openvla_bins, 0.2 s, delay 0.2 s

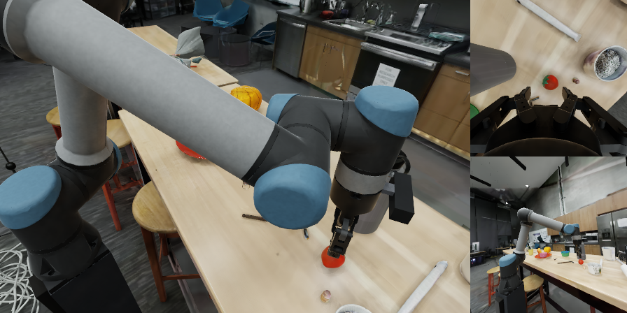R 204 160 520, 1 80 60, -43 55 -72, 69. Camera 522, 0 -79 -61

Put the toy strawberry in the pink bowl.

128 128 128 128 128 128 209
